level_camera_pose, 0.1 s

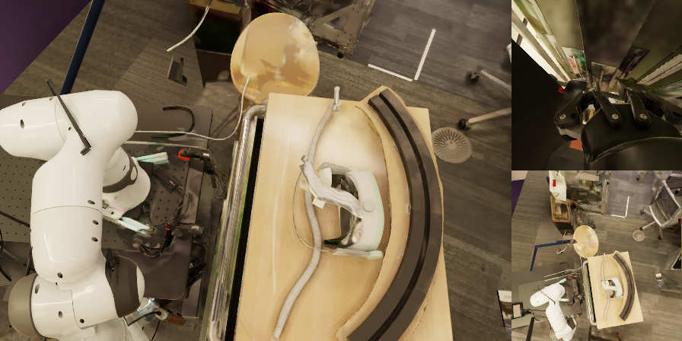R -171 1092 208, 78 -18 60, 25 97 -4, 44. Camera 806, 0 90 43, 100 0 0
R457773302578482560525597496044

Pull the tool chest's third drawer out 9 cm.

R456772301577480561527596497045
